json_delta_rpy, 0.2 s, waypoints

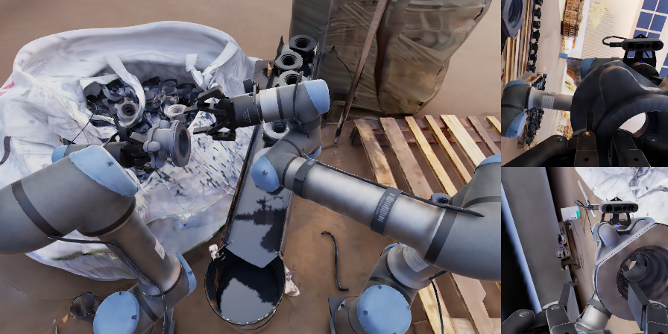R 365 129 733, 1 98 -21, -19 -20 -96, 53. L 358 215 630, -4 -100 8, 18 8 98, 11. Camera -123 -14 1148, 63 0 -78, -2 -100 -2

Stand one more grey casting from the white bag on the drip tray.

{"right": {"position": {"x": 0.0, "y": -0.1, "z": 0.2}}, "left": {"position": {"x": -7.5, "y": -11.8, "z": 6.8}, "rotation": {"roll": -6.6, "pitch": 0.7, "yaw": 1.9}, "grip": 0.00}}
